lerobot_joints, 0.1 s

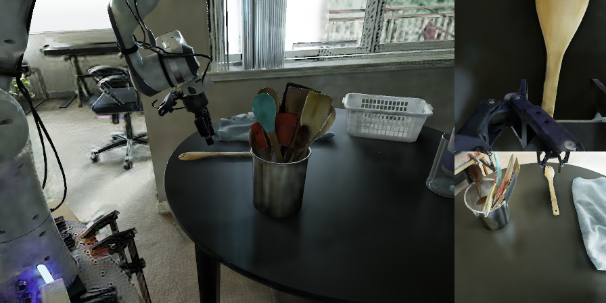R joints 4 24 15 -123 -44 149 100, 574 167 71, 24 -21 -95, 68 73 1, 66. Camera -6 -571 497, 59 67 -45, 74 -67 -3
{"j1.pos": 3.9, "j2.pos": 24.4, "j3.pos": 15.5, "j4.pos": -122.5, "j5.pos": -44.2, "j6.pos": 148.6, "j7.pos": 99.7, "grip.pos": 75}

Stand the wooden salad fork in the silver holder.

{"j1.pos": 5.9, "j2.pos": 26.6, "j3.pos": 14.1, "j4.pos": -120.0, "j5.pos": -46.2, "j6.pos": 146.8, "j7.pos": 102.3, "grip.pos": 75}
